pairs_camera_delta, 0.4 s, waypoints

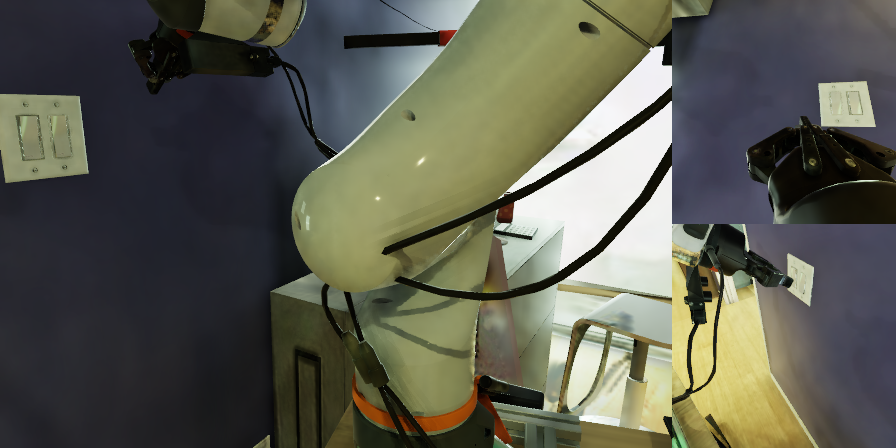R -285 -218 777, -61 45 65, -65 19 -73, 0. Camera 460, 0 -97 -23

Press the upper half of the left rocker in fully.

position x=-87 y=+32 z=-71 rotation rx=+2.2 ry=-8.6 rz=+2.4
